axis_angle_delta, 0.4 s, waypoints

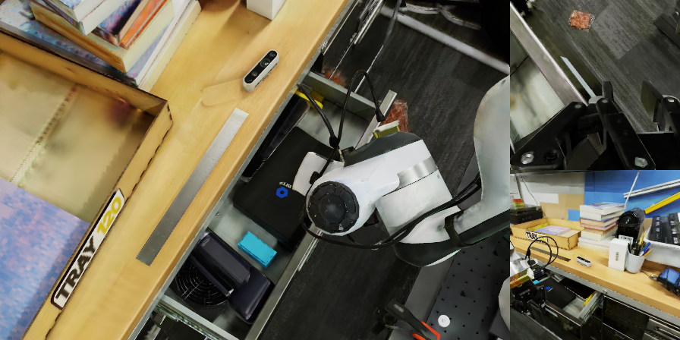R 365 -25 239, -2 -53 -84, -73 59 -36, 30. Camera 316 446 1300, 20 -34 -92, -86 -51 0

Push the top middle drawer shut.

position: 6.3 -0.3 -0.9; rotation: -0.07 -0.98 0.19 13.1
